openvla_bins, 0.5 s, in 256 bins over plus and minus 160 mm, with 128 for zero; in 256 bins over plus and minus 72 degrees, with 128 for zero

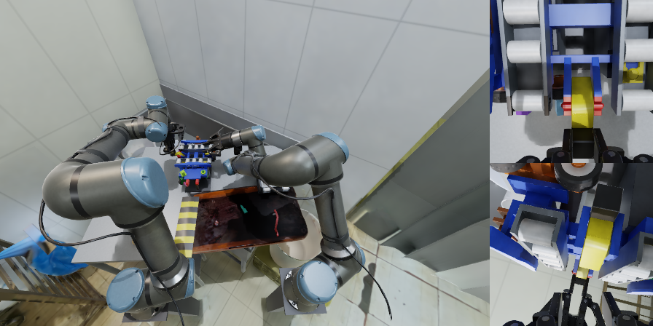R -208 -79 1008, -91 22 35, 5 90 -43, 40. L -384 -56 1027, -5 62 78, 5 78 -62, 21. Camera 951, 2 -63 -77

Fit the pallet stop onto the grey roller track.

128 128 128 128 128 128 117 128 130 131 128 128 128 0
